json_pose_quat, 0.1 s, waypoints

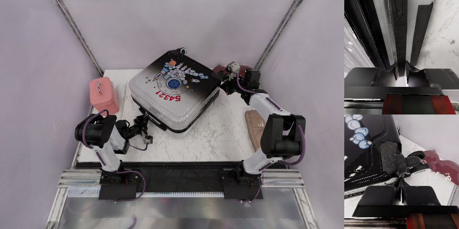R 467 -244 171, 75 51 -43, 58 -81 4, 0. L 323 182 68, 62 -76 -21, -16 14 -98, 22. Camera -113 13 856, 50 3 -87, 1 -100 -3
{"right": {"position": [0.467, -0.244, 0.171], "rotation": [0.146, -0.801, -0.267, -0.515], "gripper": 0.000}, "left": {"position": [0.323, 0.182, 0.068], "rotation": [0.201, -0.273, 0.728, -0.596], "gripper": 0.022}}

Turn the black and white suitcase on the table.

{"right": {"position": [0.455, -0.251, 0.176], "rotation": [0.140, -0.796, -0.265, -0.526]}, "left": {"position": [0.295, 0.161, 0.066], "rotation": [0.149, -0.207, 0.744, -0.618], "gripper": 0.000}}
